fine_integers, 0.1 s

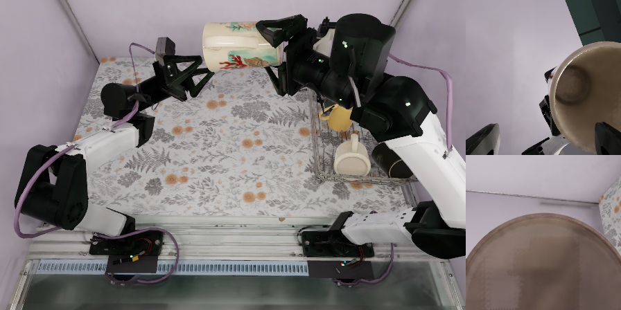R 250 -56 494, 73 66 -17, -3 -22 -98, 79. L 285 71 411, 18 -89 41, -40 32 86, 63. Camera -186 7 846, 50 -1 -87, 1 -100 1
24957,-5574,49420,-16862,6135,-7157,7938,28516,7102,41063,11550,-841,4728,6264

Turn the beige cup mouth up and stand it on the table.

24675,-5562,51705,-15936,5800,-7294,3868,30196,3054,42790,11736,-759,4948,6184
